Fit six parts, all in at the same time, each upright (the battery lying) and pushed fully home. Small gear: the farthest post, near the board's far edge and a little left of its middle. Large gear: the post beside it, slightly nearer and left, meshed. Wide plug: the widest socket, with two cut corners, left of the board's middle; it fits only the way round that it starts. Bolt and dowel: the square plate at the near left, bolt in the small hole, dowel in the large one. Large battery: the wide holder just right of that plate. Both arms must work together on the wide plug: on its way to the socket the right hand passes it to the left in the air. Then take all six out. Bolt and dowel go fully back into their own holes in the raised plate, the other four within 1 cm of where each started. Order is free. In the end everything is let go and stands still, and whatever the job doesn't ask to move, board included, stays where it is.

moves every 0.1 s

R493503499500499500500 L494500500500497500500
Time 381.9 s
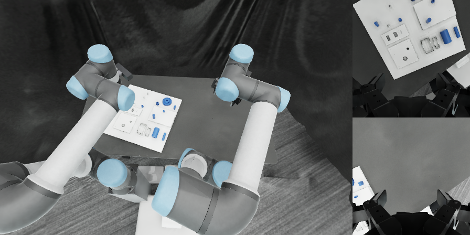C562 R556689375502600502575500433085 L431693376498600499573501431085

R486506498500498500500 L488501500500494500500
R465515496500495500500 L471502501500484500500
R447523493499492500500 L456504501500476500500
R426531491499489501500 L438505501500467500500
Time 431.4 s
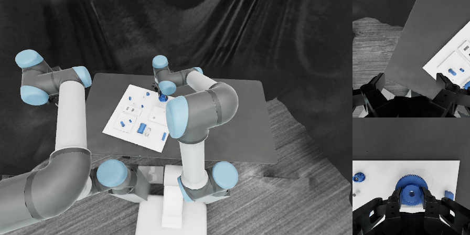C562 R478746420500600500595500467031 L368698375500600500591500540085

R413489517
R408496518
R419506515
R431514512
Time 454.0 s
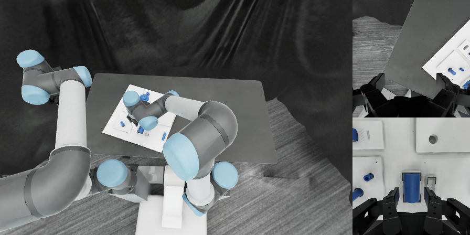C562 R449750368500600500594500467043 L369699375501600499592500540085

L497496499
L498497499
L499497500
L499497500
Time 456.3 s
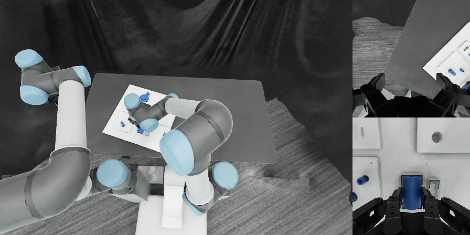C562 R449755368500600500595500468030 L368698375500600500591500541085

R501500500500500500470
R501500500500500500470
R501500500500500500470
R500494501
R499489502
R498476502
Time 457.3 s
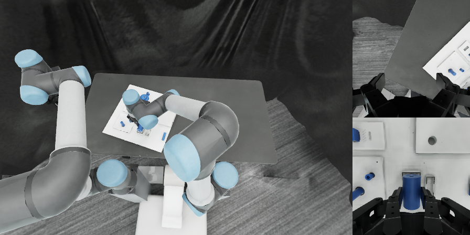C562 R450747368500600500595500468030 L368698375500600500591500541085

R546478483501498500490
R557494478501497500490
R563506475500496500490
R551522479500497500490
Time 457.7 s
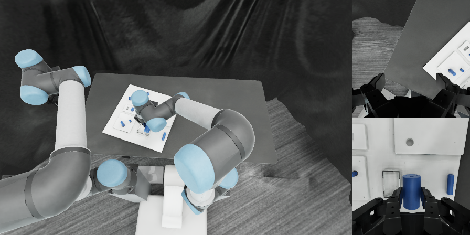C562 R460744365500600500595500470030 L368698375500600500591500541085

R539533484
R524533490
R513530495
R507522497
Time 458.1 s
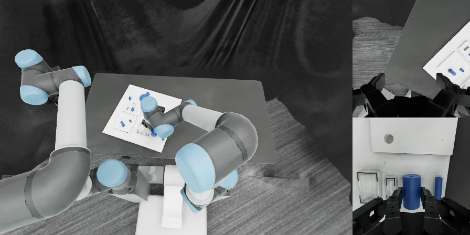C562 R469752362500600500596500471030 L368698375500600500591500541085

R503514499
R501509500
R500505500
R500503500
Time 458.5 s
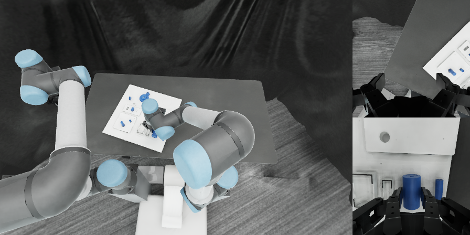C562 R470755362500600500596500471030 L368698375500600500591500541085

hold
hold
hold
R500500500500500500514
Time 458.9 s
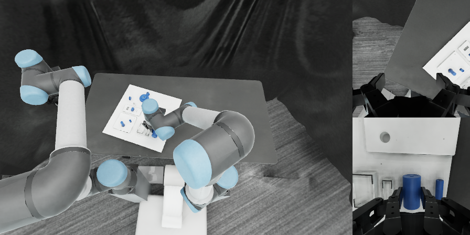C562 R470755362500600500596500471030 L368698375500600500591500541085

R500500500500500500513
R500500500500500500513
R500500499500500500513
R499496500500500500512
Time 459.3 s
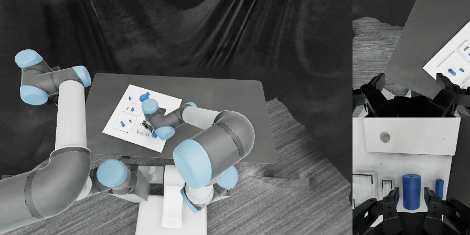C562 R470755362500600500596500471043 L368698375500600500591500541085

R498492501
R498482503
R497472504
R494466504500496500500
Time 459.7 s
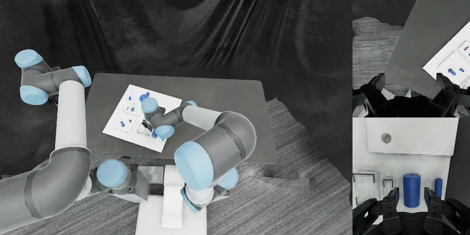C562 R470753362500600500596500471043 L368698375500600500591500541085

R492463504500492500500
R485469506500478500491
R477475507501465500491
R469483509501451501491
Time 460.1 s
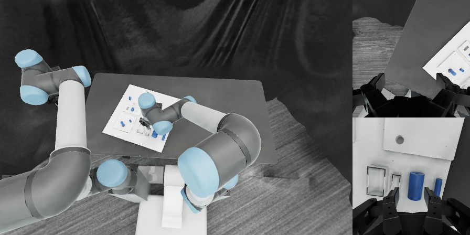C562 R467746363500600500599500486041 L368698375500600500591500541085

R463488511501441501490
R460492511500435500500
R457494512500431500500
R456496512500429500500
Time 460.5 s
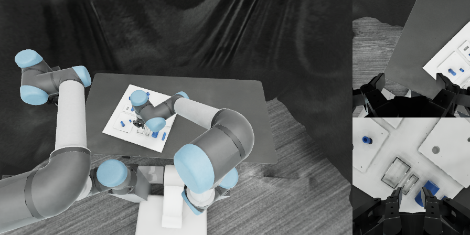C562 R458744365500600500593500537034 L368698375500600500591500541085

R456496512500429500500
R456497512500429500500
R456497512500429500500
R455497512500428500500
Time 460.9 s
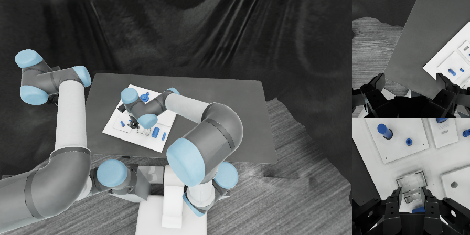C562 R448743368500600500556500583033 L368698375500600500591500541085

R455497512500428500500
R455497512500428500500
R455497511500428500500
R455497511500428500500
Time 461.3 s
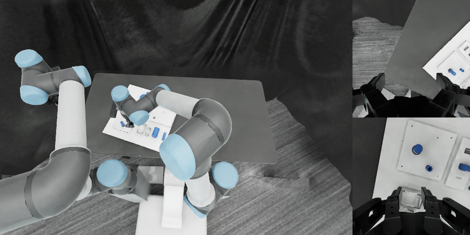C562 R437743371500600500499500600033 L368698375500600500591500541085

R456496511500428500500
R457496511500431500500
R458497511500433500500
R463500510500441500500
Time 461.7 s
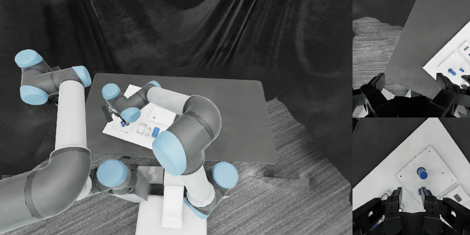C562 R427743373500600500444500583033 L368698375500600500591500541085

R468503508500449500500
R476507506500463500500
R484511504500475500500
R490509502500485500500
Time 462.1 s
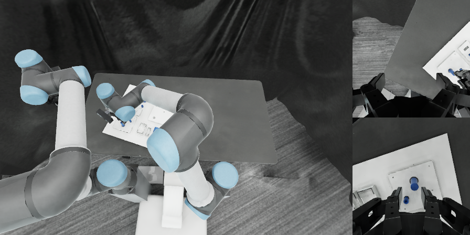C562 R421744374500600500419500559033 L368698375500600500591500541085

R494506501500492500500
R496503500500496500500
R497500500
R497499500
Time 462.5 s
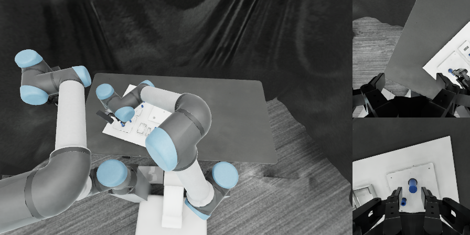C562 R420746375500600500416501555033 L368698375500600500591500541085

R498498500
R498498500
hold
hold
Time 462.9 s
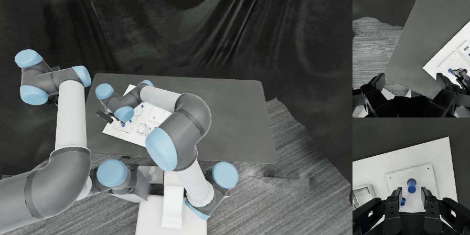C562 R420745375500600500416500555033 L368698375500600500591500541085

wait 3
R500508500
R500516500
R500522500
R500526500
R501521499
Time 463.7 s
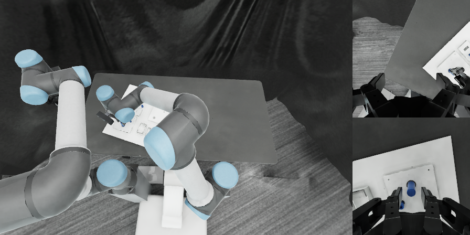C562 R419749375500600500416500554033 L368698375500600500591500541085

R501515499
R501509499
R501506499
R501504499500500501466
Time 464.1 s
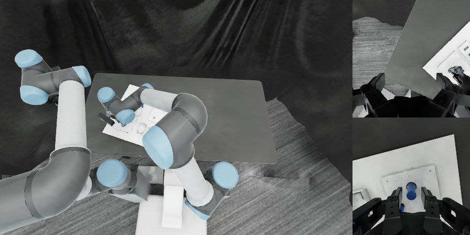C562 R419752375500600500416500554033 L368698375500600500591500541085

R501502499500500501466
R500501500500500501466
hold
R500499501500500500476
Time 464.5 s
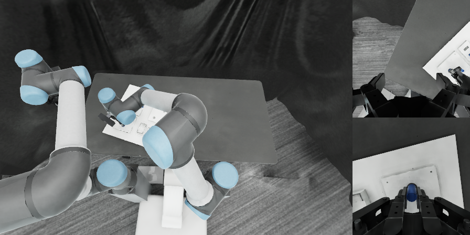C562 R420753374500600500416500555014 L368698375500600500591500541085

R500498501500500500485
R500498501500500500485
R500498501500500500485
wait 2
R499495501
R498491502
R497481503
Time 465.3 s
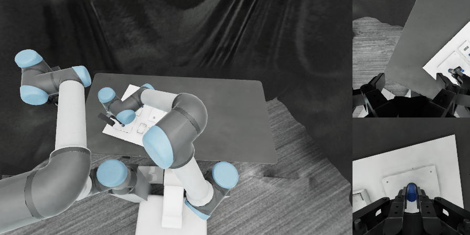C562 R419752374500600499416500554014 L368698375500600500591500541085

R496471503
R501465504500501499490
R507462505500502499490
R526469508498507497490
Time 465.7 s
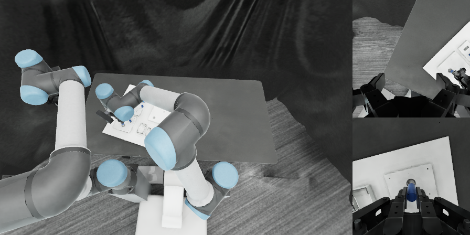C562 R420745375501600499416501555014 L368698375500600500591500541085

R543476511497510495490
R563485515495515493490
R577492518493518492490
R587497520491520491490
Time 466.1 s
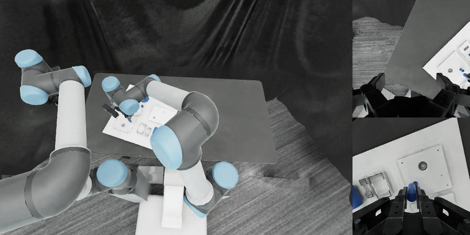C562 R433741379505600495423507563014 L368698375500600500591500541085

R592500520490521491490
R590502519490521491490
R586504518491520492490
R571512514492516494490
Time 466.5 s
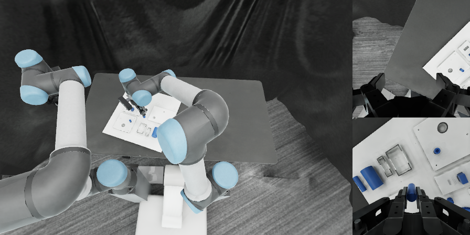C562 R454741385511598486436518574014 L368698375500600500591500541085

R557520511494513495490
R538522507496508497490
R523522504498505498490
R512517501499503499490
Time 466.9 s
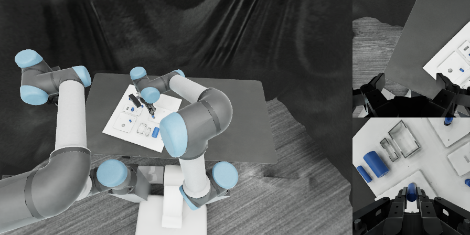C562 R464746388513597481443523579014 L368698375500600500591500541085

R506513500
R503508499
R502506499
R501504499
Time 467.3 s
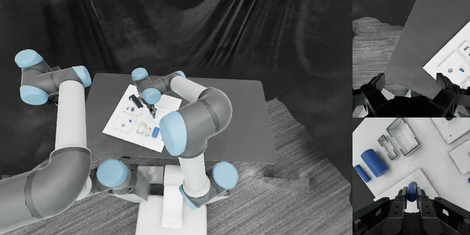C562 R465747388513597481444523579014 L368698375500600500591500541085

R501503499
R500503500
R500502500
hold
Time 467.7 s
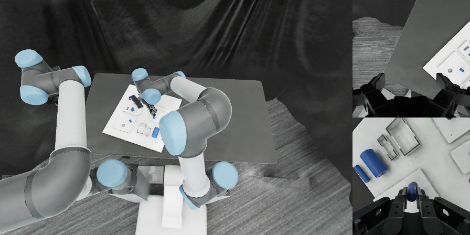C562 R465748388513597480444523579014 L368698375500600500591500541085

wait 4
R499500500
R499502500
R499503500
R499505500
R499504500
R500503499
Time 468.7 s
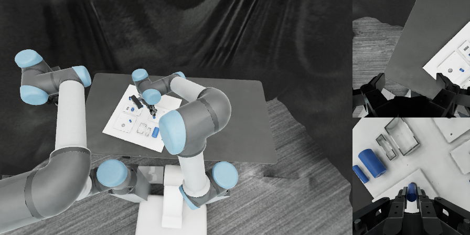C562 R465749388513597481444523579014 L368698375500600500591500541085

R500502499
R500502499
R499502500
R499502500
R499502501501500501490
R499502501
R499502500504500503490
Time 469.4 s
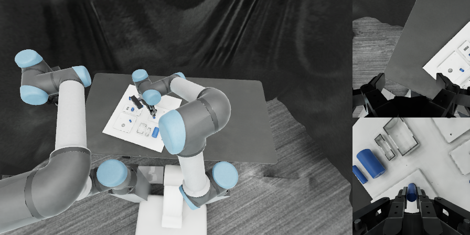C562 R465750388513597481444523580014 L368698375500600500591500541085

R500502499507500505490
R501502498509500507490
R502501497511500508490
R502501497510500507490
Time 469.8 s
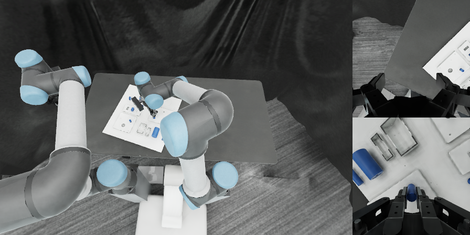C562 R465751388509599486443516581014 L368698375500600500591500541085

R502502497510500506490
R502502497508500506490
R501503497508500505490
R501503497507500505490
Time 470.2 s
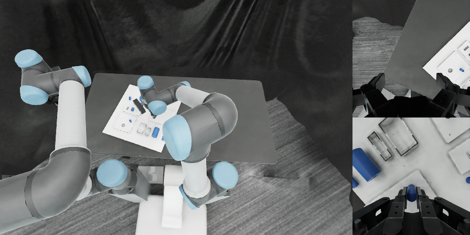C562 R466752387503600494442506582014 L368698375500600500591500541085

R501504497507500505490
R501502498505500504490
R501501499504500503490
hold
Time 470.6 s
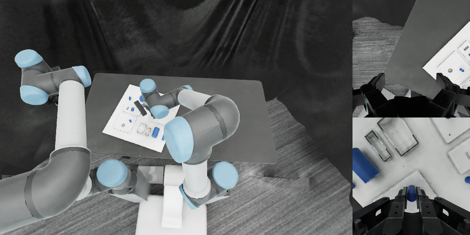C562 R466753387500600499442501582014 L368698375500600500591500541085

hold
hold
hold
hold
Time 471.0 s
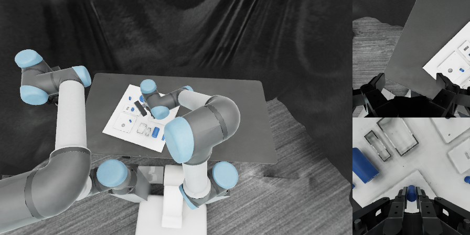C562 R466753387499600500442499582014 L368698375500600500591500541085

hold
R500500499499500500519
R500500499499500500519
R500499499499500500519
